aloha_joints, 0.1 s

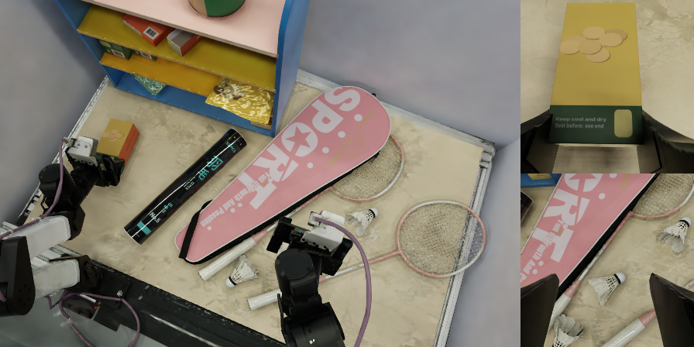R joints 41 62 60 -31 29 23, 285 -149 249, 86 11 -50, 8 -99 -8, 86. L joints 27 77 11 41 19 5, 303 407 50, 91 12 -40, 15 -99 6, 63. Camera 135 -106 1047, 27 11 -95, 39 -92 0
[0.478, 1.344, 0.193, 0.716, 0.332, 0.089, 0.73, 0.718, 1.088, 1.048, -0.548, 0.512, 0.393, 1.00]

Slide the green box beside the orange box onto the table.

[0.613, 1.489, 0.180, 0.999, 0.564, 0.167, 0.27, 0.718, 1.088, 1.048, -0.548, 0.512, 0.393, 1.00]
